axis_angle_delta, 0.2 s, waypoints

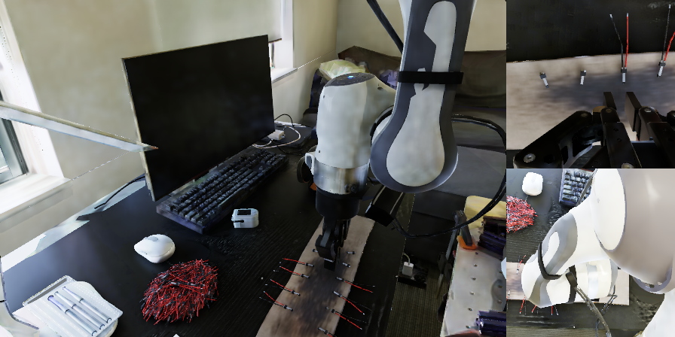R 331 97 39, 1 1 -100, -3 100 1, 16. Camera 158 611 497, 50 -75 -44, -84 -54 -5

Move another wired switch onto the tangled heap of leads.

position: -1.0 0.7 0.9; rotation: -0.15 0.23 0.96 3.6; gripper: 1.7
